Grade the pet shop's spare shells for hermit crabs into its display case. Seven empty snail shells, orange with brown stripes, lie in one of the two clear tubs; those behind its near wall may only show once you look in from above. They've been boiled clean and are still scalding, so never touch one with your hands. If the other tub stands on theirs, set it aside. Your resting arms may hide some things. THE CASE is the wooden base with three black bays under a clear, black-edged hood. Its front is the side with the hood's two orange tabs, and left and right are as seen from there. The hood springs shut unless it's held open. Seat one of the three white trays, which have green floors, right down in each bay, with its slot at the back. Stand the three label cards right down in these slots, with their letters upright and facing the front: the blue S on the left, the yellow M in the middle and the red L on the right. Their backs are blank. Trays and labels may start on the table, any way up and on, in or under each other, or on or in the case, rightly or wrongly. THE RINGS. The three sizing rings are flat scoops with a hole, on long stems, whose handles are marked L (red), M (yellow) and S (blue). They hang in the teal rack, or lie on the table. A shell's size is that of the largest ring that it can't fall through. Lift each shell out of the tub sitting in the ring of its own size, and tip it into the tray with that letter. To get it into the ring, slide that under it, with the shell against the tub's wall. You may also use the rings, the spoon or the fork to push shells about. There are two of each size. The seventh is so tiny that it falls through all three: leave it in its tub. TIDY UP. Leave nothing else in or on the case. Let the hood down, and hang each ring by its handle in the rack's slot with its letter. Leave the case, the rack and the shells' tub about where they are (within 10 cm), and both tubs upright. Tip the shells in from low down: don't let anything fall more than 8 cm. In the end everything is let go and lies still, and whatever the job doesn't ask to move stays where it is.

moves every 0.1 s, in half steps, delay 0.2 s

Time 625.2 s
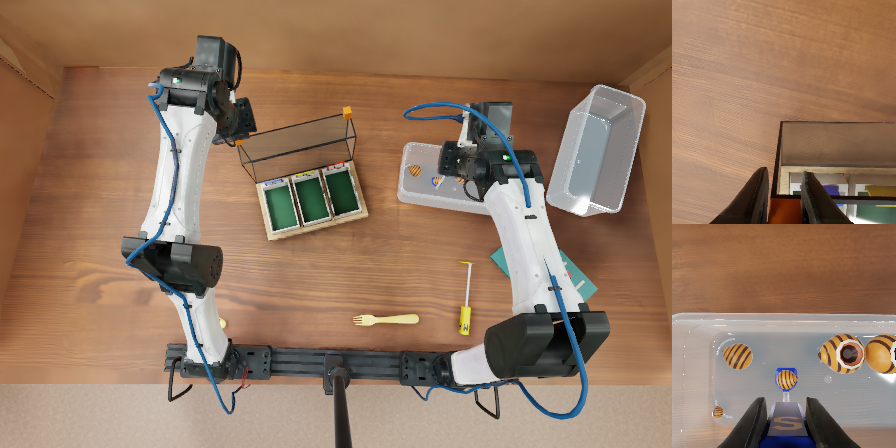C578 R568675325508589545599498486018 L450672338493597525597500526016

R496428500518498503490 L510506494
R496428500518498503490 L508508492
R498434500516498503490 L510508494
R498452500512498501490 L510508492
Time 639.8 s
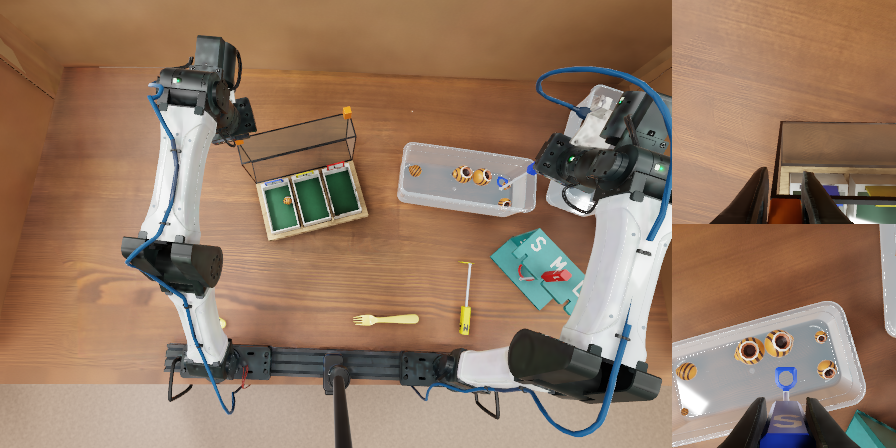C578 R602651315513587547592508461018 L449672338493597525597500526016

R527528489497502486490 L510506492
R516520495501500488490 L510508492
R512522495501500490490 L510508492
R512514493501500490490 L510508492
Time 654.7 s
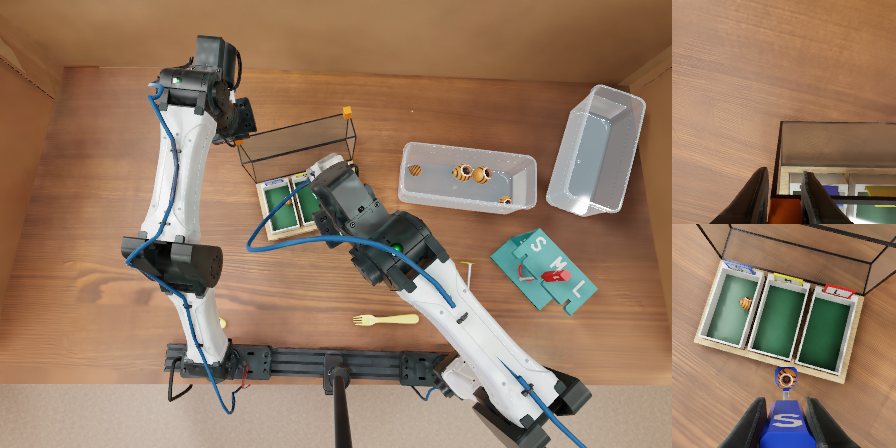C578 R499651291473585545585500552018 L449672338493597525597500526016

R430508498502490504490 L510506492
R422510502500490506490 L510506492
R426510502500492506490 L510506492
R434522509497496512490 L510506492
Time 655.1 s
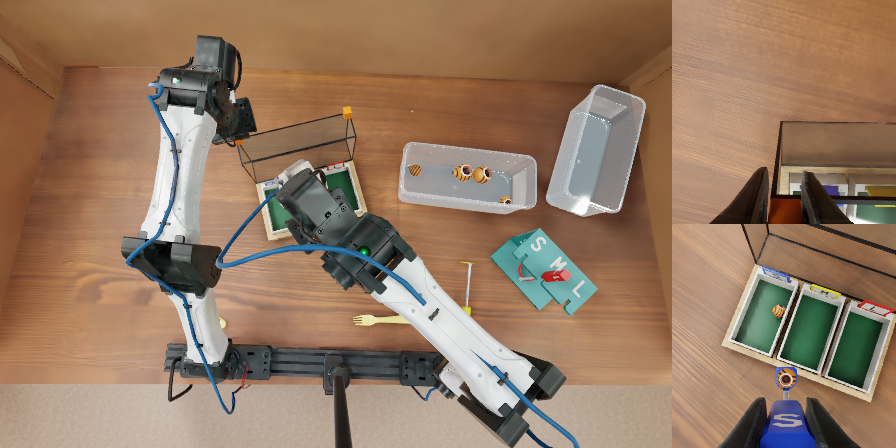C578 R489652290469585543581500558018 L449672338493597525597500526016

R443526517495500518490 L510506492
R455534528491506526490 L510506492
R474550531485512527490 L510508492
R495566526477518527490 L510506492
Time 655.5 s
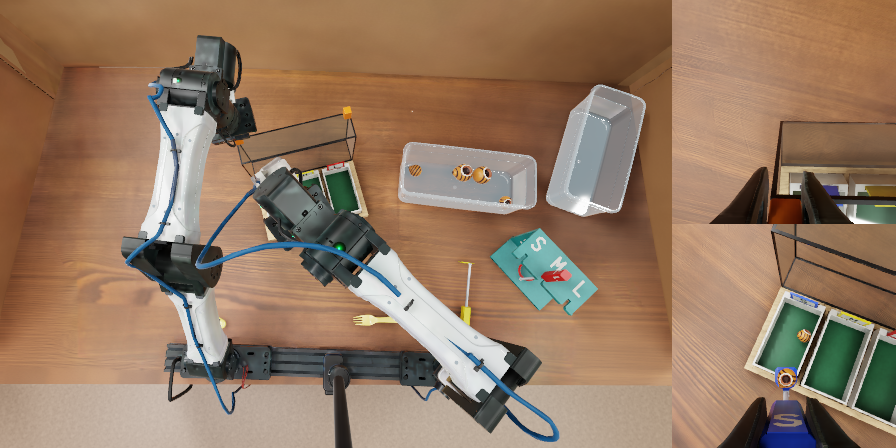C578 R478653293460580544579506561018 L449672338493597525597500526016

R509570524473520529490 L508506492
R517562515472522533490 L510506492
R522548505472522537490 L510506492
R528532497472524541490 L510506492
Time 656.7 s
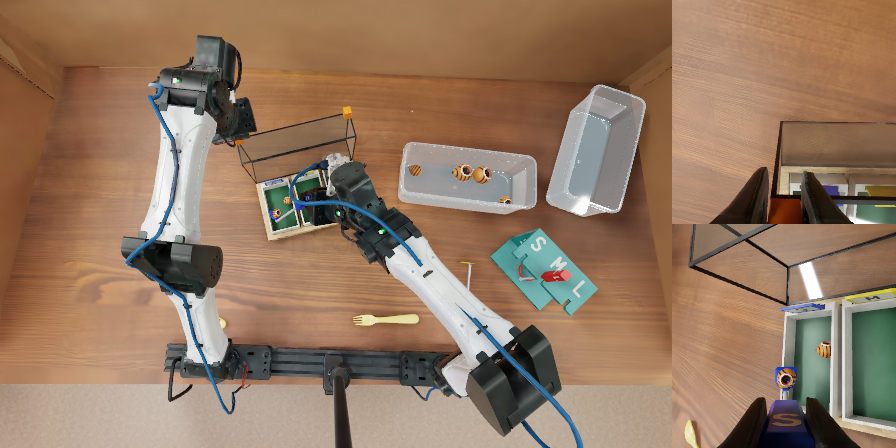C578 R489675303434564540574564521018 L449672338493597525597500526016

R529542488462512544490 L510506492
R525548489460508546490 L510506492
R523562485458506544490 L510506492
R521578483454502544490 L510506492
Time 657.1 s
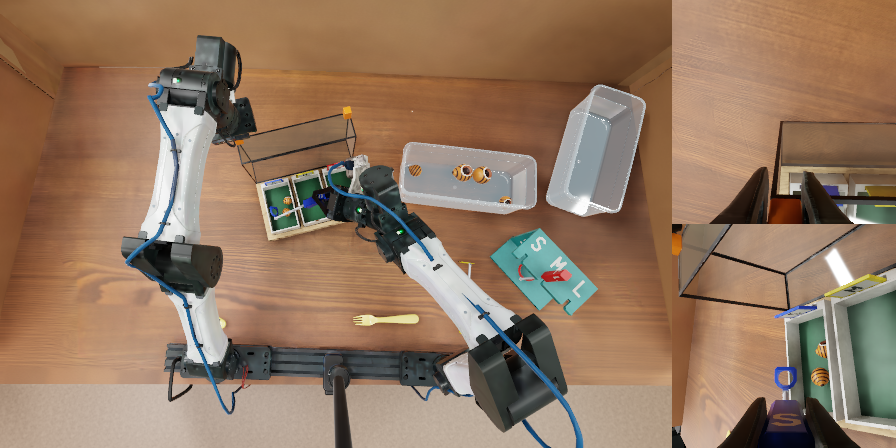C578 R494678305424551540558581508018 L449672338493597525597500526016

R521582479454500540490 L508506492
R515564477459498530490 L510506492
R509554476463496528490 L510506492
R505542480471496527490 L510506492
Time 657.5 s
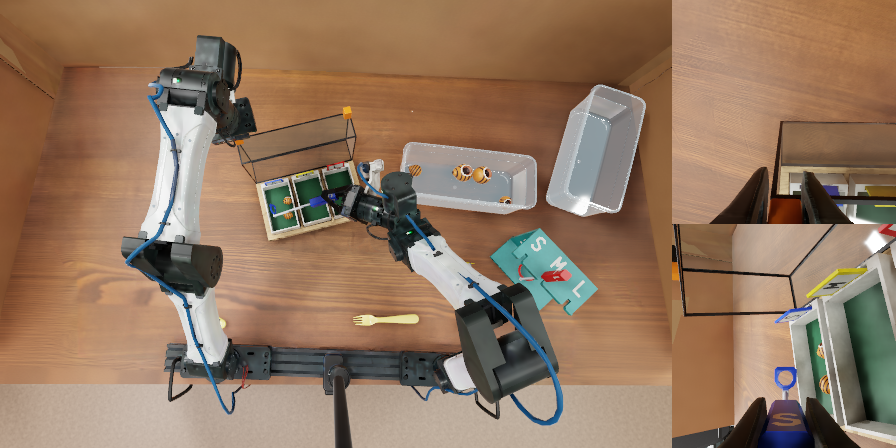C578 R498686306416540537542591496018 L449672338493597525597500526016

R509548480471496523490 L510506492
R511552477469498520490 L510506492
R507542478475498513490 L510506492
R505538480477498513490 L510506492
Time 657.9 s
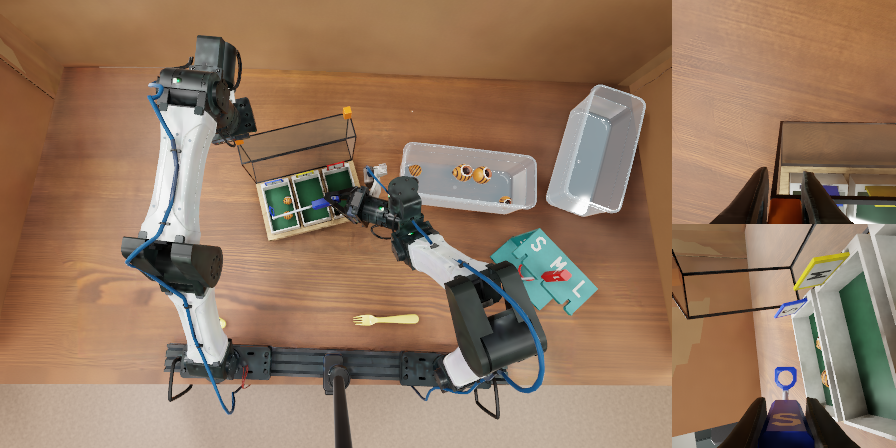C578 R499690306411531534529595489018 L449672338493597525597500526016

R507536484481498513490 L510508492
R509540484479498513490 L510506492
R511544481477498513490 L510506492
R509538482480498509490 L510506492
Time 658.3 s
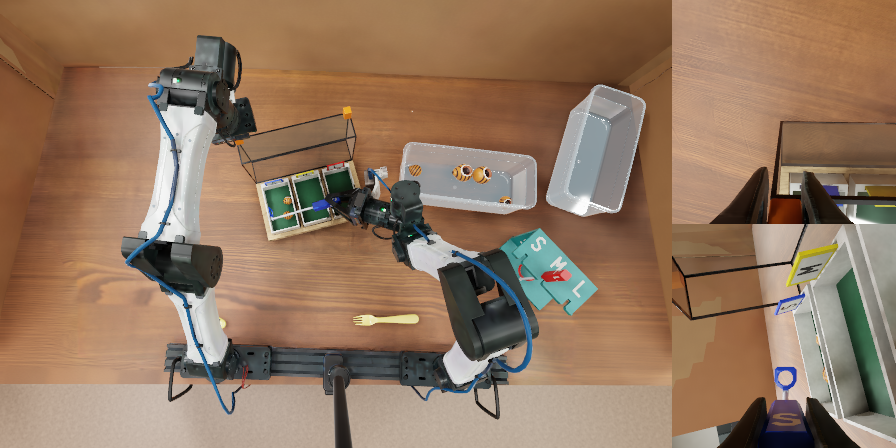C578 R499692306409526533522596485018 L449672338493597525597500526016

R507532482482498505490 L510506492
R505524484486498503490 L510506492
R505520486488498503490 L510506492
R505522486490500501490 L510506492
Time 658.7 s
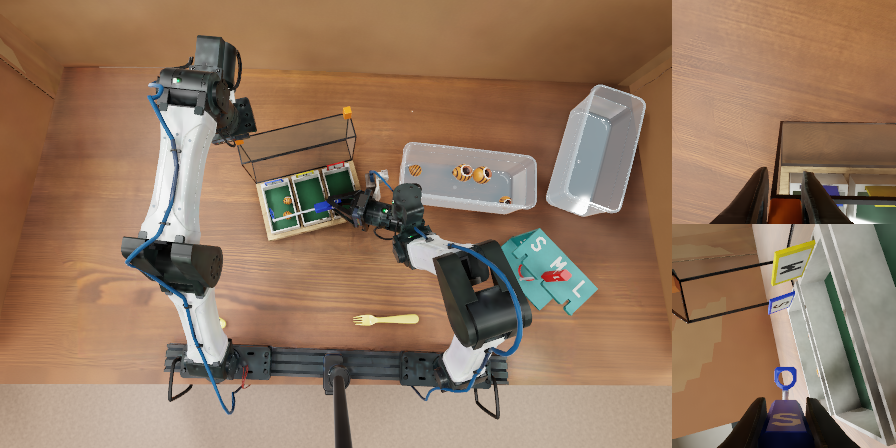C578 R499694305408524531518596480018 L449672338493597525597500526016

R505522486490500501490 L510506492
R503518488492500500490 L508506492
R502512494 L510506492
R502504498 L510508492
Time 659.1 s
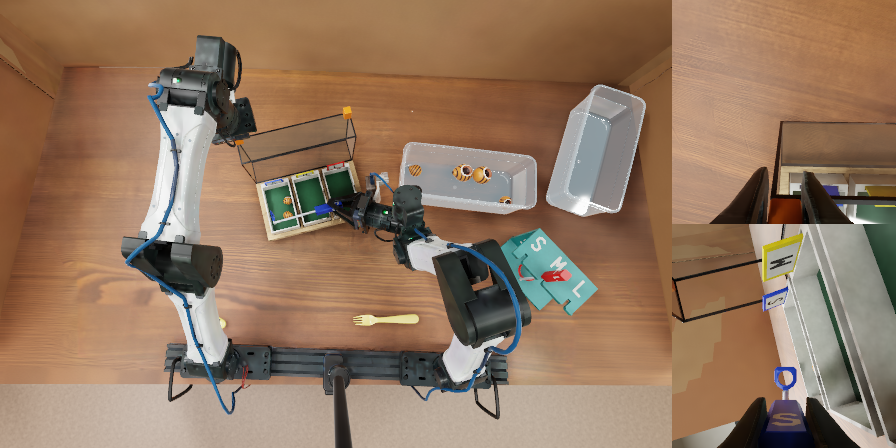C578 R500696304408524530518596476018 L449672338493597525597500526016

L510506492
L510506492
L508508492
L510506492
L510506492
R496480508506500500490 L510508492
R493460516512498497490 L510506492
R491432516520498493490 L510508492
R487394519531496488490 L510506492
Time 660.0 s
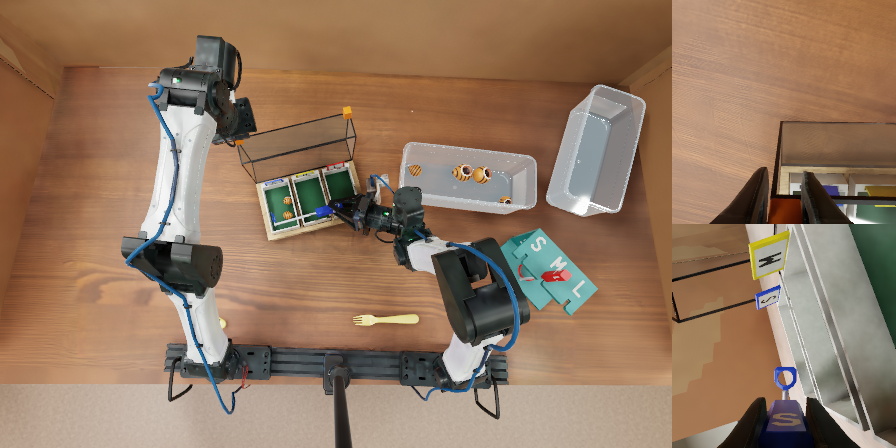C578 R500698303408526529518594472018 L449672338493597525597500526016

R483366521547496484490 L510506492
R481364519555494477490 L508508492
R477378511557490471490 L510506492
R474386507558488465490 L510506492
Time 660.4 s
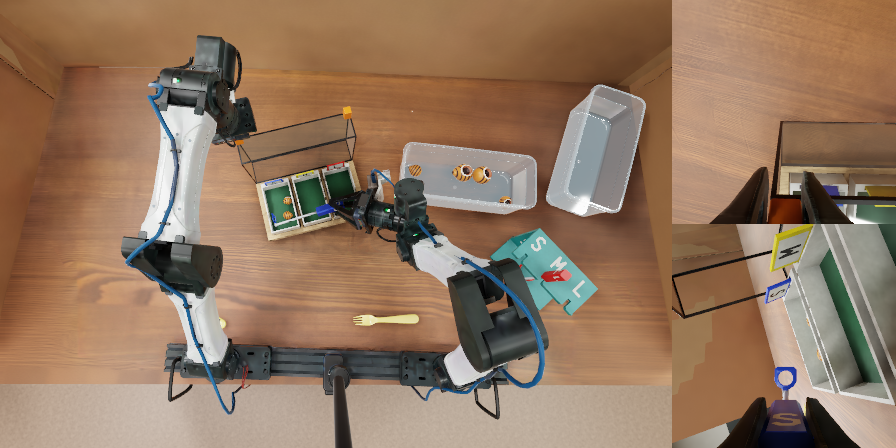C578 R500689303410532529526594476018 L449672338493597525597500526016

R484392505558492463490 L510506492
R496394502556494463490 L510506492
R524406497548502462490 L510506492
R544414494540510462490 L508506492
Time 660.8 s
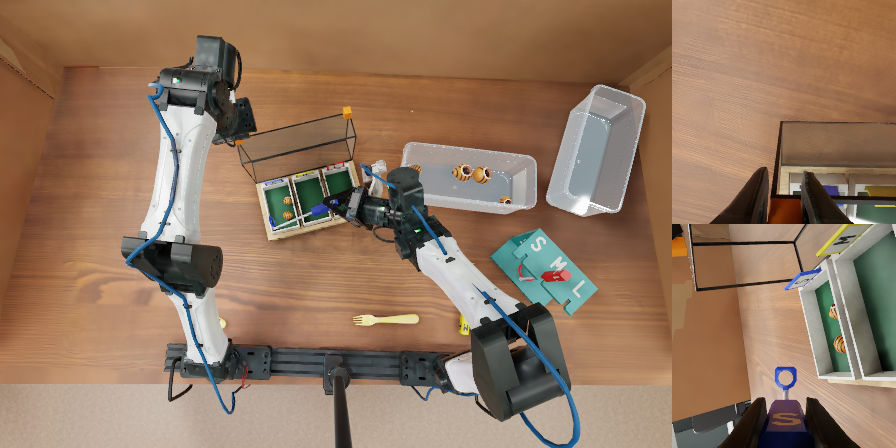C578 R498679300415544528544589491018 L449672338493597525597500526016

R562426493532516464490 L510508492
R572436494524520467490 L510506492
R572444496521522473490 L510506492
R578448498517524473490 L510508492
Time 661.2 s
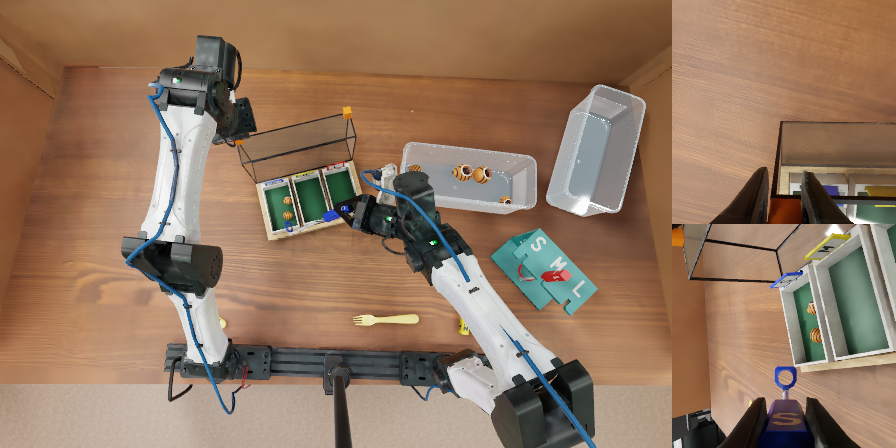C578 R507672294428560535562578495018 L449672338493597525597500526016

R584454494515526471490 L510506492
R582458492511524473490 L510506492
R584456492513524473490 L510506492
R588458490511526471490 L510506492
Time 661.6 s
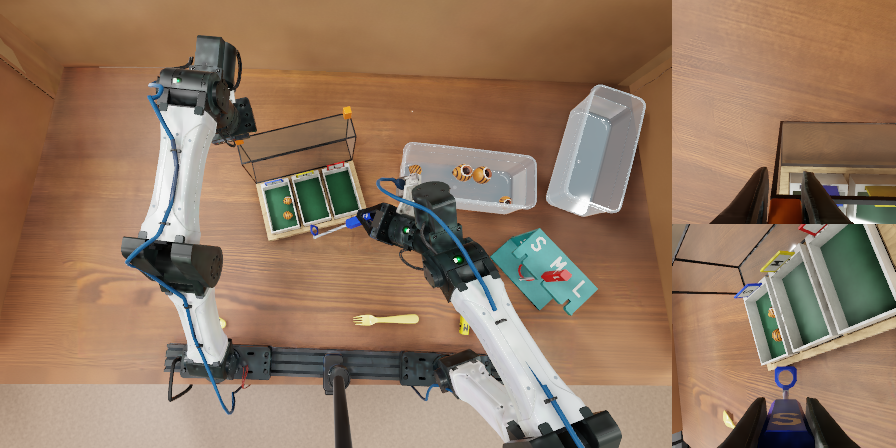C578 R518670291440568541570570487018 L449672338493597525597500526016

R584456490511524471490 L508506492
R586454490511524471490 L510508492
R588452490510524469490 L510506492
R586452490511524471490 L510508492
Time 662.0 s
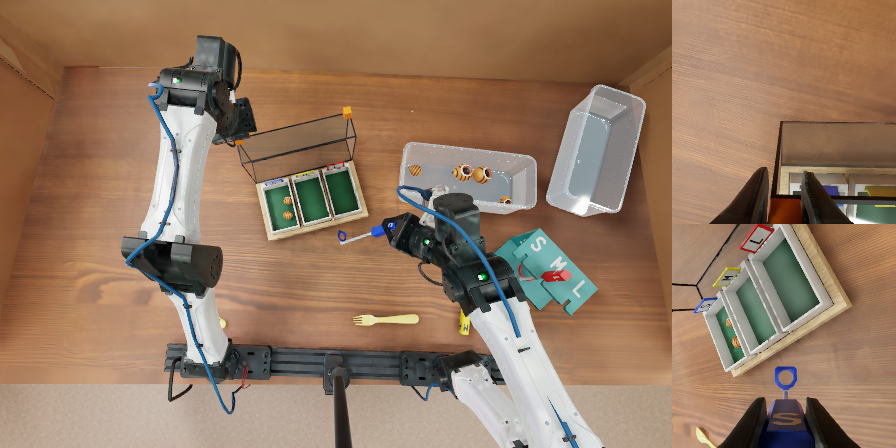C578 R531669286454577545577559475018 L449672338493597525597500526016

R588452490510524469490 L508508492
R591456485510524467490 L510506492
R589458485508522470490 L510508492
R591456483508524468490 L510508492
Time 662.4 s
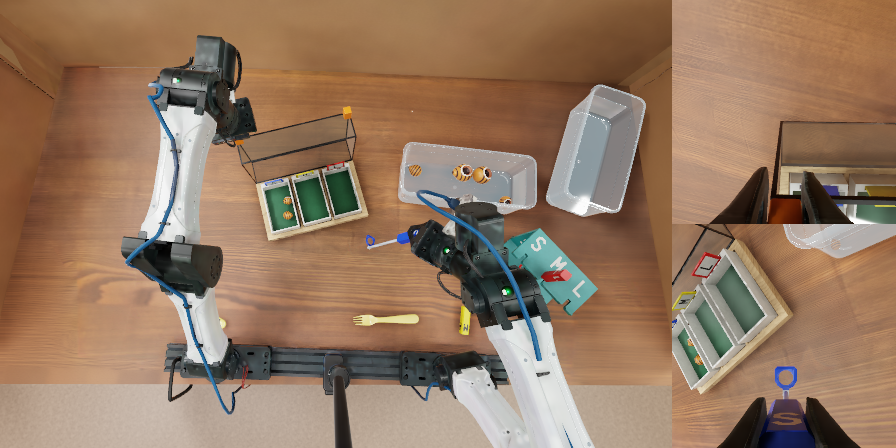C578 R545668281473584546580546462018 L449672338493597525597500526016

R593456481506524468490 L510506492
R589458481506522468490 L510506492
R591460479506522466490 L510506492
R593462477504522464490 L510508492
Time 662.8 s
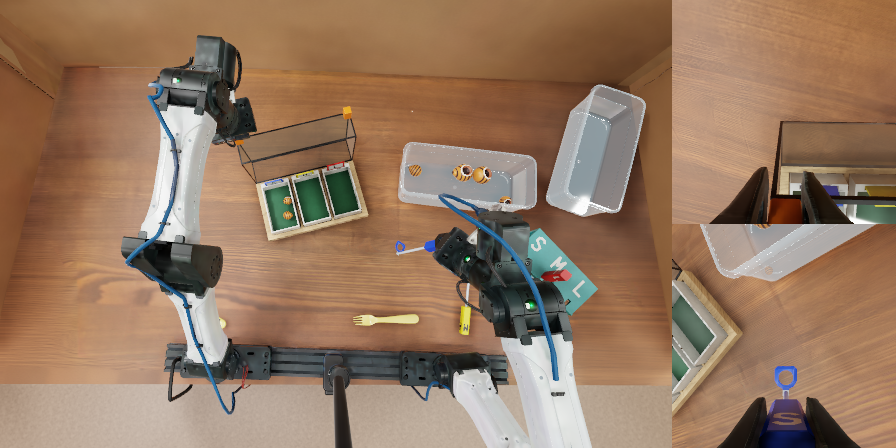C578 R558666277491588546579535450018 L449672338493597525597500526016

R591462475504522466490 L510506492
R595466475504522466490 L510506492
R597472473502522464490 L510508492
R593480469500522464490 L510506492
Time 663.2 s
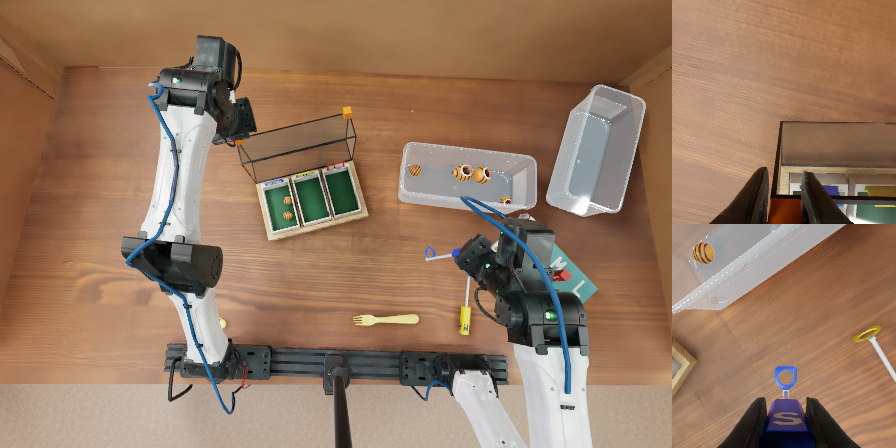C578 R570665273506590544577524440018 L449672338493597525597500526016

R590492465496520464490 L510508492
R590502461494522464490 L510506492
R586510462492520466490 L510508492
R563502473495514472490 L510508492
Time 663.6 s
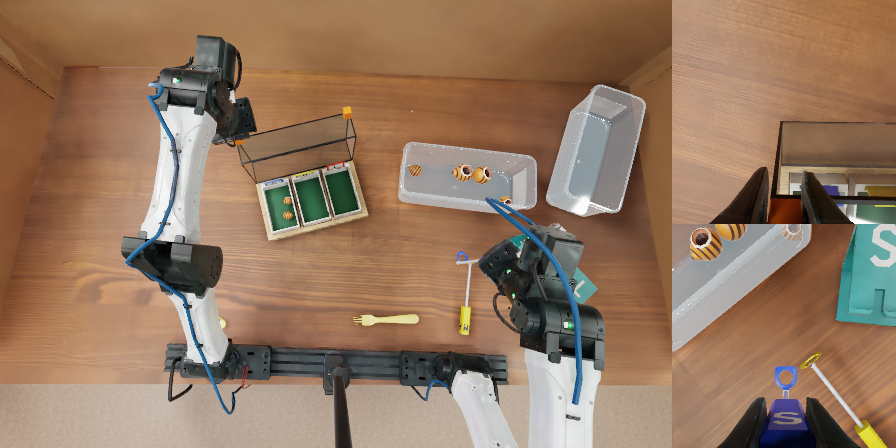C578 R585665269525588540570512429018 L449672338493597525597500526016

R553502483495508478490 L510506492
R550500493497506480490 L510506492
R548504494495506482490 L510506492
R542508494493504484490 L508506492
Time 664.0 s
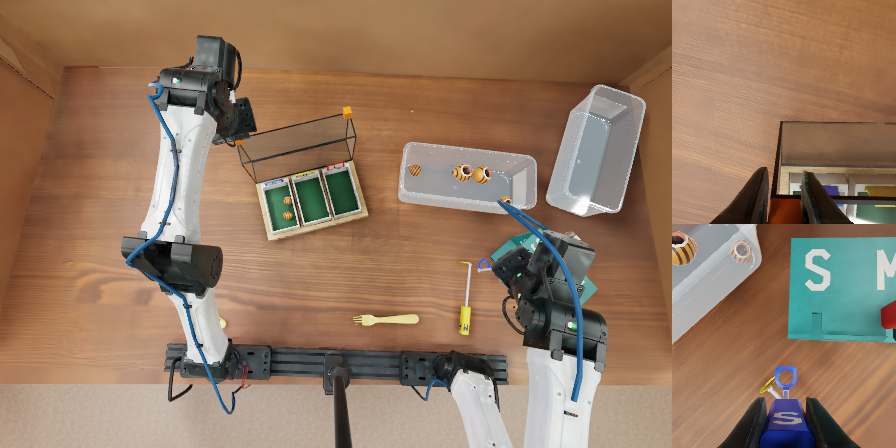C578 R592667267535586537566506425018 L449672338493597525597500526016

R532506494493502488490 L510506492
R526504497495502490490 L510506492
R522502499497500490490 L508506492
R522502501498500492490 L510506492
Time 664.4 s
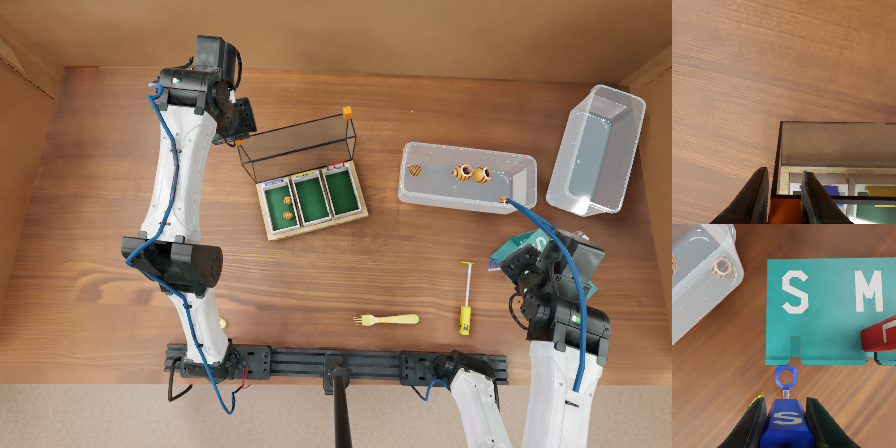C578 R598669267539585535564503423018 L449672338493597525597500526016

R520504501496500492490 L510506492
R518504503496500494490 L510508492
R514502501498498494490 L510506492
R512498499498498494490 L508506492
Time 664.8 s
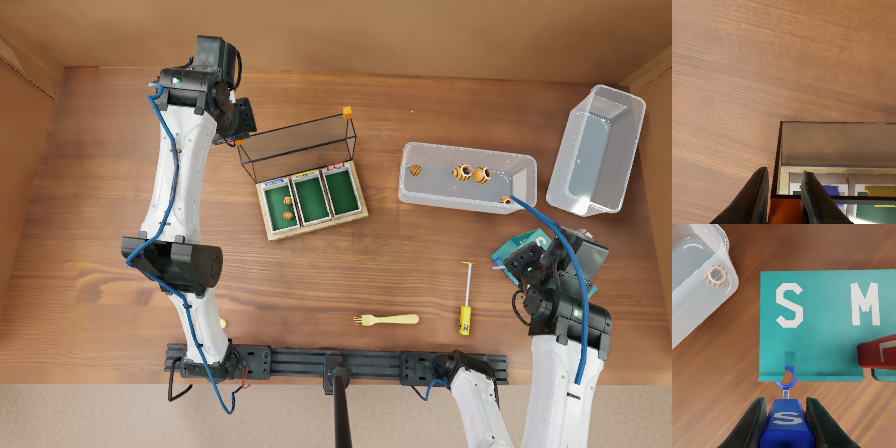C578 R600670269540585534563502423018 L449672338493597525597500526016

R506496498498498494490 L510506492
R504496496 L510506492
R504494496 L510506492
R504494496 L508508492
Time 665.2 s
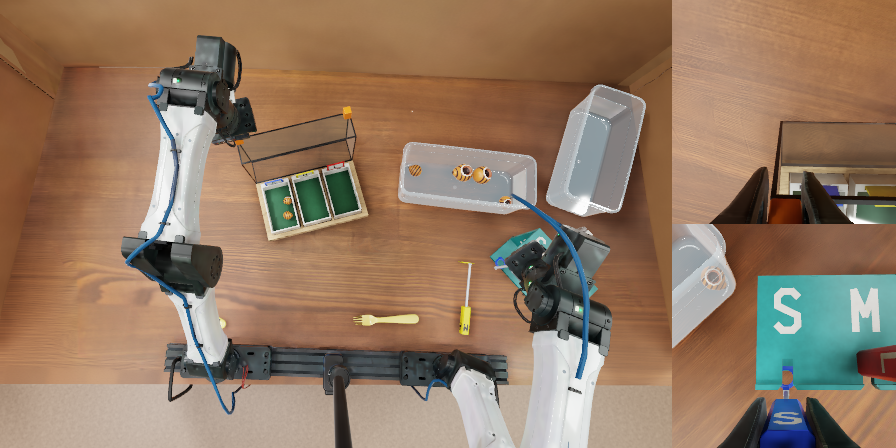C578 R601671269540585534564501423018 L449672338493597525597500526016

R504494496 L508506492
R504494496 L510508492
R504494498 L510508492
R504496498 L510508492
R502496498 L510508492
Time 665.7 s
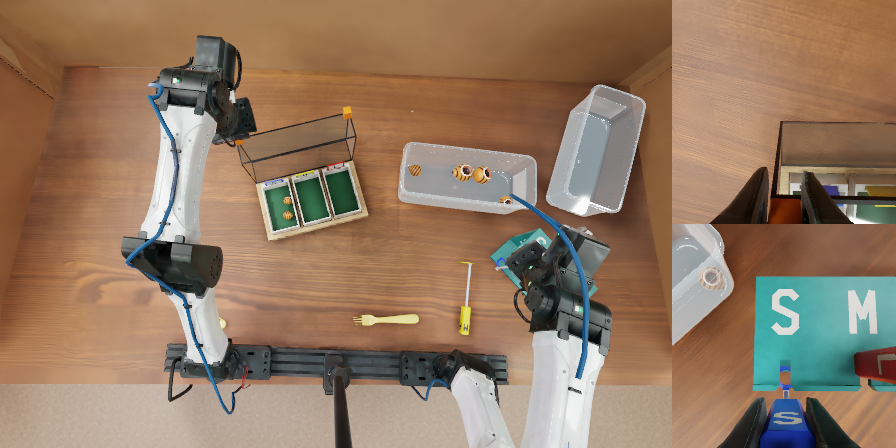C578 R602671269541585533564500423018 L449672338493597525597500526016

L508506492
L510506492
L510506492
L510506492
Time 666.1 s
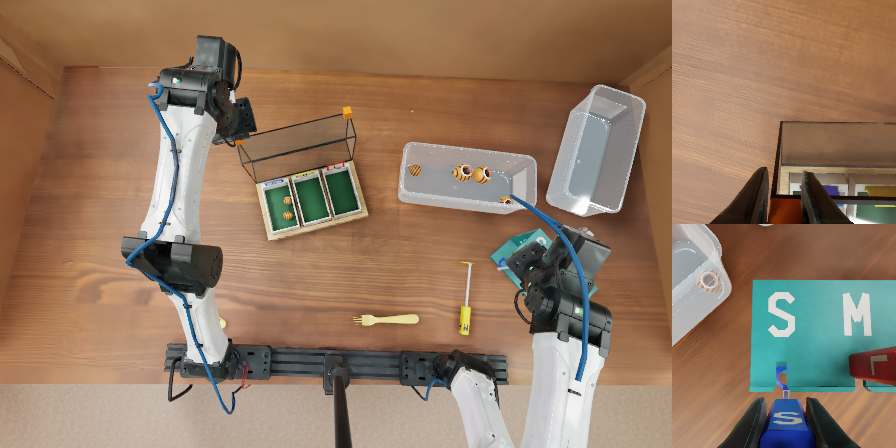C578 R602670268542584534564499423018 L449672338493597525597500526016

R500502504 L510506492
R502502506 L510506492
R504504508 L510506492
R505504510 L510508492
R503506510 L510506492
R502506508 L510508492
R502504506 L508506492
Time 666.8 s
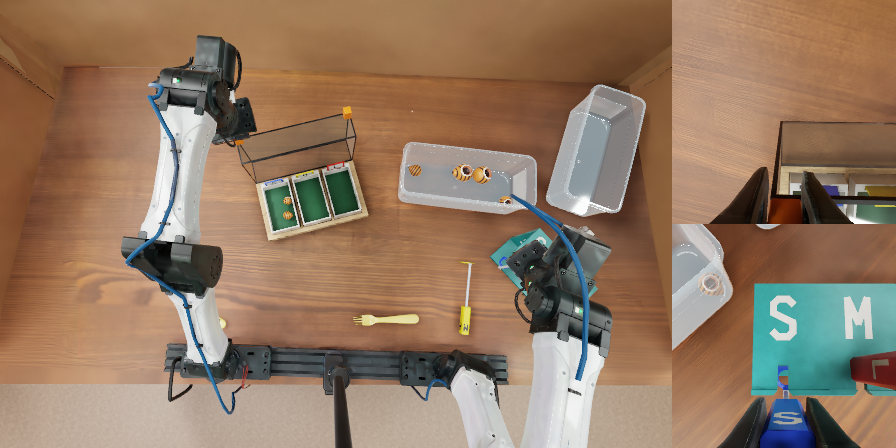C578 R602670269542584534564499423018 L449672338493597525597500526016

R500504506 L510506492
R500504506 L510506492
R500504506 L510506492
R502502504 L508508492
L508508492
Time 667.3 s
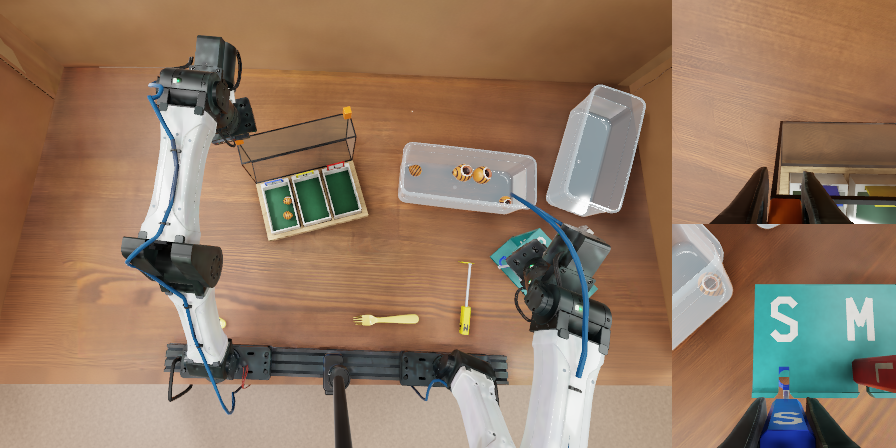C578 R602671270542584534564499423018 L449672338493597525597500526016

L510506492
L510506492
L508506492
L510506492
L510506492
R500496502 L508506492
R500496502 L508508492
L510506492
R502498504 L510506492
R504498506 L510506492
R510498509 L510506492
R515498511 L510506492
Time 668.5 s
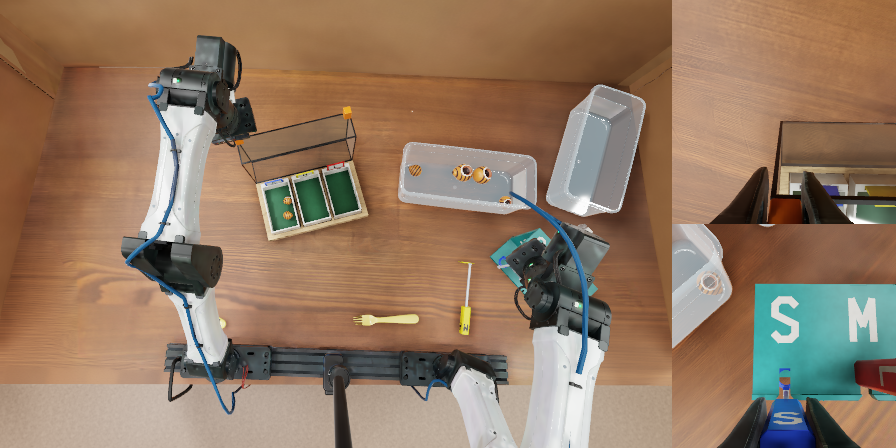C578 R603672270542584533564499423018 L449672338493597525597500526016

R519498517 L510506492
R521498519 L508506492
R515506511500500502490 L510508492
R506512502 L510506492
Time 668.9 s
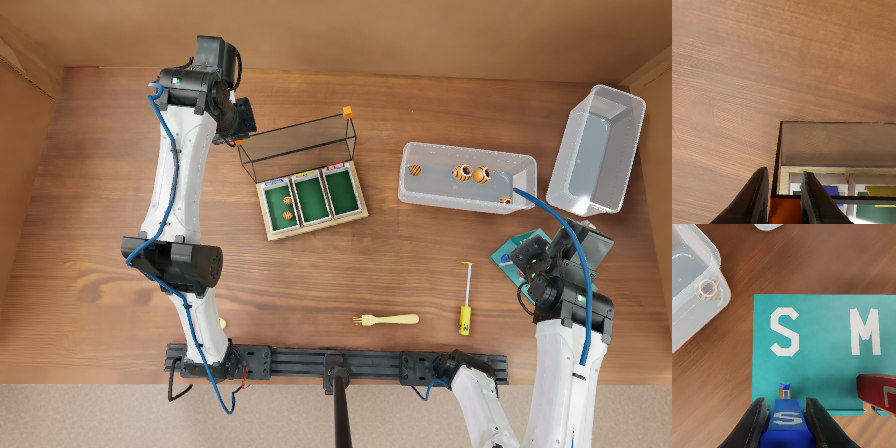C578 R605672272542585533563498423018 L449672338493597525597500526016

R502514498498500502490 L508508492
R500520494 L510506492
R498524492494500504490 L510508492
R498522494496500502490 L510506492
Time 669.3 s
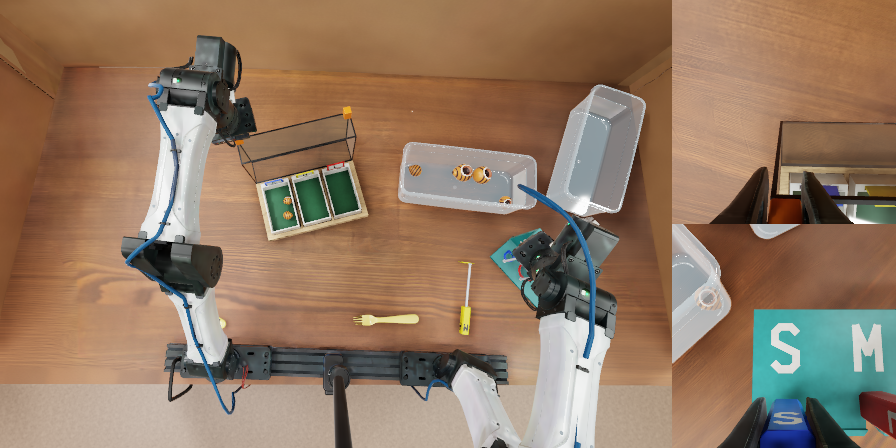C578 R607673273542584534563499423018 L449672338493597525597500526016

R500516498498500502490 L510506492
R498514496 L508506492
R498516496 L508506492
R498516496 L510506492
